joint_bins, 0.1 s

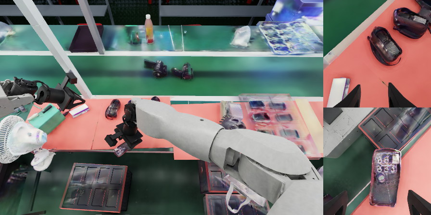R joints -56 -37 91 86 0 1 65, 472 -36 67, -31 31 -90, 71 71 0, 68. L joints 64 54 -91 -97 72 34 0, 624 163 187, 42 -42 -81, -70 -71 0, 31. Camera 229 -206 766, 53 2 -85, 3 -100 0

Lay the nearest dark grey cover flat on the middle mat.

130 131 129 124 129 127 126 190 128 128 128 128 128 128 128 90
